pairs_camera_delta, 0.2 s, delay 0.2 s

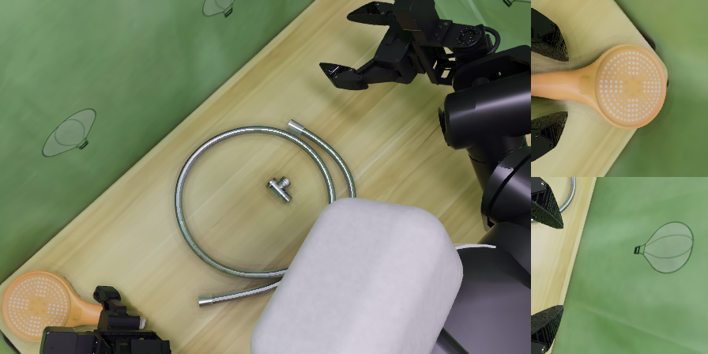R 108 -225 950, -71 -26 65, 49 -85 19, 92. L -320 254 1065, -54 -6 84, 18 -98 4, 65. Camera 1118, 0 -21 -98

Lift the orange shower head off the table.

R: grip=-32 | L: position x=+0 y=+0 z=+0 rotation rx=+0.0 ry=+0.0 rz=+0.2 grip=-40
